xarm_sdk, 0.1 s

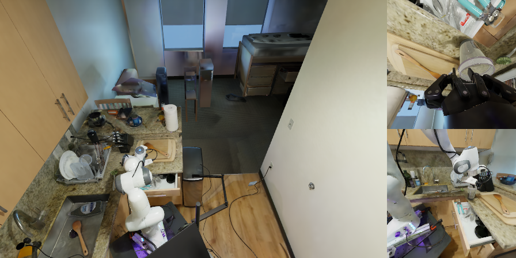R 580 -238 155, 49 -8 -87, 17 99 0, 43. Camera -611 77 1547, 58 -47 -67, -63 -78 0
arm.set_servo_cartesian([580.2, -237.8, 155.0, -180.0, 29.8, 170.4])
arm.set_gripper_position(412)

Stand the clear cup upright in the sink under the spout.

arm.set_servo_cartesian([579.8, -239.4, 153.4, -179.9, 29.7, 170.3])
